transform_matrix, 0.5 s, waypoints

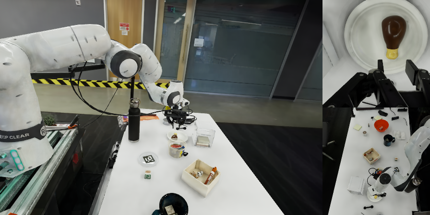R 669 414 70, 17 10 -98, -91 40 -11, 40. Camera 348 -519 615, 19 90 -38, 98 -16 10
matrix: -0.382 -0.909 0.166 0.669 -0.911 0.401 0.099 0.414 -0.156 -0.114 -0.981 0.070; gripper: 0.040

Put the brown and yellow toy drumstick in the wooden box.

matrix: -0.382 -0.907 0.174 0.674 -0.909 0.403 0.107 0.416 -0.168 -0.117 -0.979 0.019; gripper: 0.039
